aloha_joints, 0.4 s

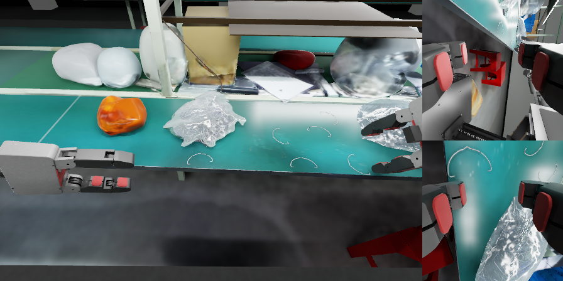R joints 160 -44 58 101 62 -113 119, 591 -555 54, 46 0 -89, 89 6 46, 106. L joints -94 -47 82 -97 -112 85 -17, 493 262 48, 19 -92 -33, 1 -33 94, 106. Torso joints 370. Base. Head 0 46. Camera 137 1 570, 69 0 -72, 1 -100 0
[-1.647, -0.816, 1.428, -1.691, -1.955, 1.492, -0.299, 1.00, 2.787, -0.763, 1.016, 1.770, 1.076, -1.972, 2.080, 1.00, 0.370, 0.000, 0.000, 0.000, 0.000, 0.799]

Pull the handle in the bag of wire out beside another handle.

[-1.647, -0.816, 1.428, -1.691, -1.955, 1.492, -0.299, 1.00, 2.776, -0.762, 1.019, 1.779, 1.075, -1.973, 2.079, 1.00, 0.370, 0.000, 0.000, 0.000, 0.000, 0.799]
